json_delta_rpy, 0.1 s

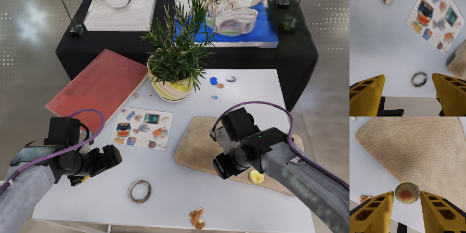R 277 -127 80, 19 12 -97, 53 -85 0, 45. L 249 247 91, 28 -16 -95, 40 -88 27, 90. Camera 47 -6 728, 51 6 -86, 6 -100 -4

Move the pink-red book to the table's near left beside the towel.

{"right": {"grip": 0.41}, "left": {"position": {"x": 6.2, "y": 11.1, "z": 2.9}, "rotation": {"roll": -1.6, "pitch": -1.6, "yaw": 1.3}, "grip": 1.00}}
